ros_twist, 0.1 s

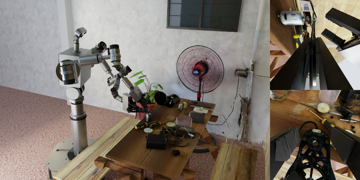R 514 -155 140, 63 -1 -78, -2 -100 0, 60. L 435 -113 95, 67 -74 0, 0 0 100, 6. Camera 617 -1835 875, -10 93 -34, 99 11 0

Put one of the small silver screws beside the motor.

right_twist: {linear: {x: 0.012, y: 0.006, z: 0.004}, angular: {x: 0.00, y: 0.00, z: 0.00}}
right_gripper: {position: 0.060}
left_twist: {linear: {x: 0.000, y: 0.000, z: 0.000}, angular: {x: 0.00, y: 0.00, z: 0.00}}
left_gripper: {position: 0.000}
